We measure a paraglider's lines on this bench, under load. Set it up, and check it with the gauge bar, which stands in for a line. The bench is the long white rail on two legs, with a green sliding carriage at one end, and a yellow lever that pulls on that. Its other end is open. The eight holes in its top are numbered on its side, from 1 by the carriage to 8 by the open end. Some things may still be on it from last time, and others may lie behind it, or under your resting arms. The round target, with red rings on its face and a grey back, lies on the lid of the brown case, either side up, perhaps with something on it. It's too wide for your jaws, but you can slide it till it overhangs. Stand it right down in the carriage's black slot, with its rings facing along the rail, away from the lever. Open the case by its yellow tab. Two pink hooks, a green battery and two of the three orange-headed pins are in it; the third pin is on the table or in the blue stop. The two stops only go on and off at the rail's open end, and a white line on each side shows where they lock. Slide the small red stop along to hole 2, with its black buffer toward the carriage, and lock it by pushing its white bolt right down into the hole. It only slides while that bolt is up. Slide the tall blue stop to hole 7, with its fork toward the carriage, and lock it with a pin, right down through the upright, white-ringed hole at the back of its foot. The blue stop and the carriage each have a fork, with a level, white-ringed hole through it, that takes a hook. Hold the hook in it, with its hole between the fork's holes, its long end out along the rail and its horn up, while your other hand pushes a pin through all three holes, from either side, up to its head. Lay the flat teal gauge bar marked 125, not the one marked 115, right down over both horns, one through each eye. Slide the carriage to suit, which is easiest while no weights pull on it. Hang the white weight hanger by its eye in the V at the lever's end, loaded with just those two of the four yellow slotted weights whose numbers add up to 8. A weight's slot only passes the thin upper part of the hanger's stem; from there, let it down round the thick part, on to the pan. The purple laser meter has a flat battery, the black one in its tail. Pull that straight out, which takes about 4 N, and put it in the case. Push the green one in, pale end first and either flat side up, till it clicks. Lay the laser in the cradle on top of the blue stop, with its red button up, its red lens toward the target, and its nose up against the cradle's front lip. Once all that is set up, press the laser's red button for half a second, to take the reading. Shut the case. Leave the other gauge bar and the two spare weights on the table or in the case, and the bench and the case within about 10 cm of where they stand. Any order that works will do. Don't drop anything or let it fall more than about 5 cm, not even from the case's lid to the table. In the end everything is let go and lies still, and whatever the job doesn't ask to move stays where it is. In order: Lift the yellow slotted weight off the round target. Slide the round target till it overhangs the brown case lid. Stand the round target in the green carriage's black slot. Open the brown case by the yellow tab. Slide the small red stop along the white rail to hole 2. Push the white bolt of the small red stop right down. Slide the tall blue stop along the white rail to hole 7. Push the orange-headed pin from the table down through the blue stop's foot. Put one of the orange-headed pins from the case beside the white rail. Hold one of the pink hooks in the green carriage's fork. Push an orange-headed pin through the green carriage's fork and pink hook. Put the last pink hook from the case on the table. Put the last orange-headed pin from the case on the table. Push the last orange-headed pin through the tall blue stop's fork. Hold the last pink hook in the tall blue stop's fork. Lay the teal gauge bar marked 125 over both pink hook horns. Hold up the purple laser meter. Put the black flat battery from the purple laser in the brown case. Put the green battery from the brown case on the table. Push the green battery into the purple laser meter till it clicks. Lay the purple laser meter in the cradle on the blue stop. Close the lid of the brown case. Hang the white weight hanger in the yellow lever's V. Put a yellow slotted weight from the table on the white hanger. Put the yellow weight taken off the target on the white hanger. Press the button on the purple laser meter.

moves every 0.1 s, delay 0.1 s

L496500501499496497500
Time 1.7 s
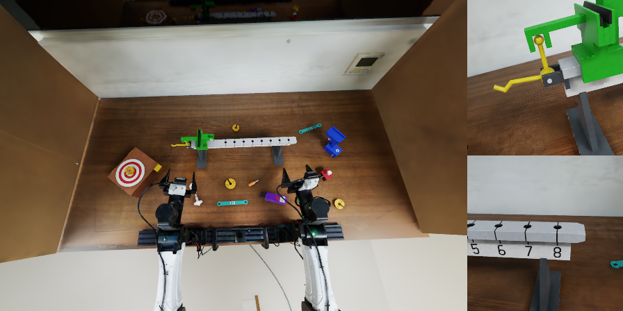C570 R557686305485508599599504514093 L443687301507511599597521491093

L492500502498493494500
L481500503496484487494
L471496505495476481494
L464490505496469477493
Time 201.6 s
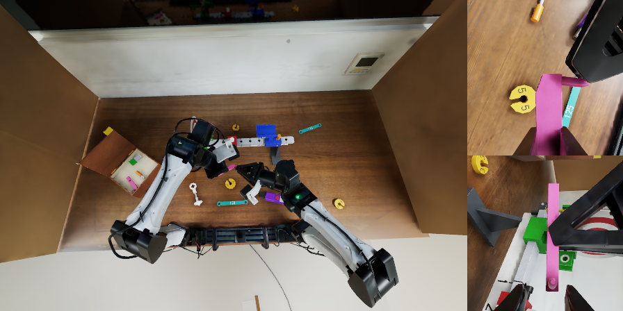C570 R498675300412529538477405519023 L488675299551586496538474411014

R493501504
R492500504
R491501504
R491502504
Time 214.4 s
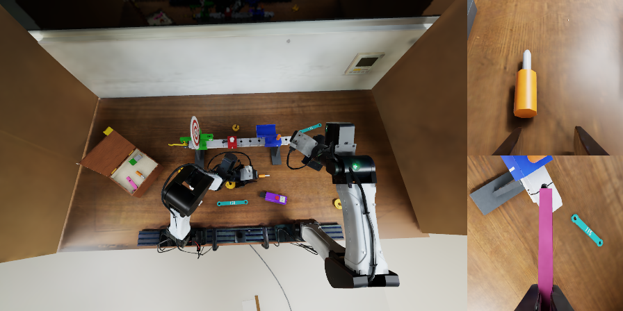C570 R562661314497585553547454576008 L522729302586551498500497400030

L512497514503497499500
L511498513503497500500
L510500513503497500500
L511501513504497500500
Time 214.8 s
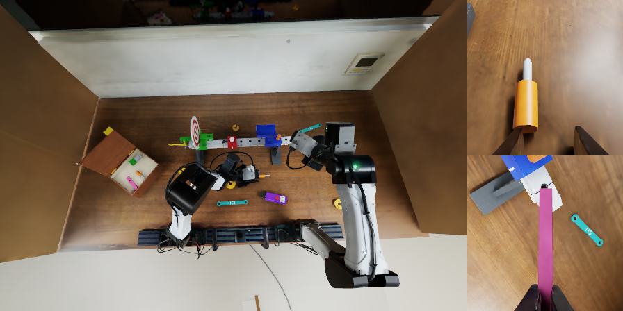C570 R562661314497585553547454576008 L525729303587550499500497400030

L511503512503497500500
L509503511503497501500
L506503511502497502500
L504503510503496502500
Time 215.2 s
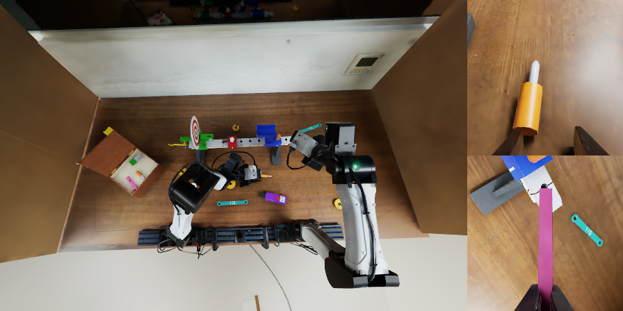C570 R562661314497585553547454576008 L527729304588548499499498400030

L503503510503496502500
L503503510503497502500
L502503510502497502500
L502503509502497502500
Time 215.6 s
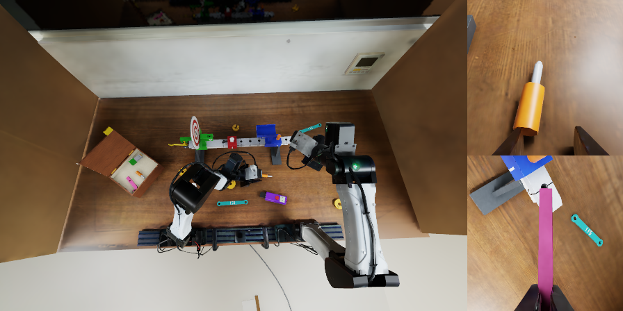C570 R562661314497585553547454576008 L528729304588548499500498400030

L501503508502497502500
L500503506502497502500
L500503506502497502500
L499503506501498502500
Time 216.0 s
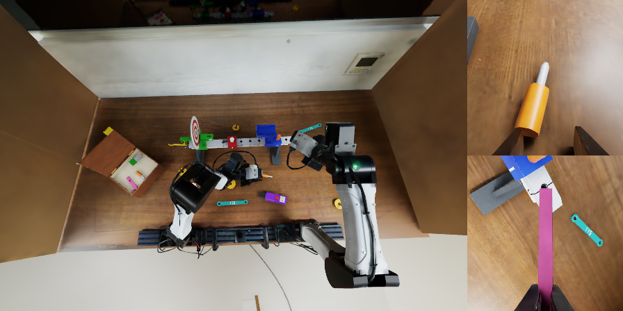C570 R562661314497585553547454576008 L528729305588548500500499400030

L499503505
L499503504
L498503506
L497503508
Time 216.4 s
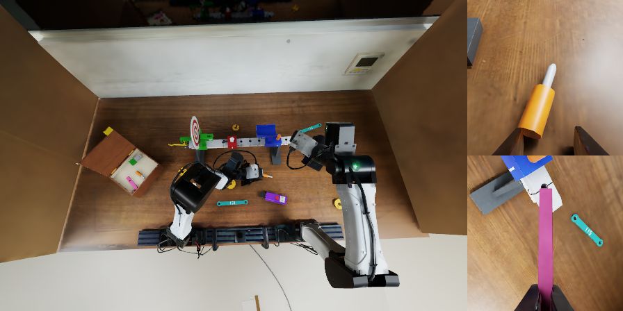C570 R562661314497585553547454576008 L529729305587549501501499400030

L497503508
L497503504
L496503503
L496503502
